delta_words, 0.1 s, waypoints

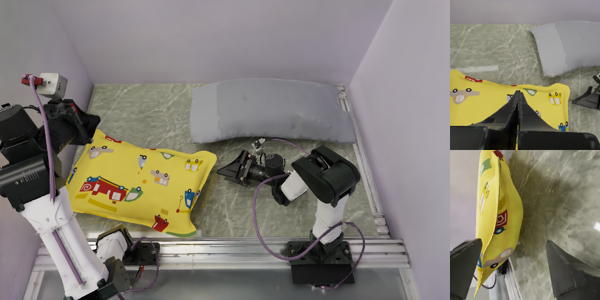R 9 890 432, -88 23 42, 33 93 17, 78. L -304 537 405, 22 30 93, 97 -17 -18, 0. Camera 965, 1 86 51, 100 -1 0

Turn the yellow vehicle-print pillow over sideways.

R left 5 up 20 away 10 tipaway 3 tipleft 3 close 1 L tipaway 0
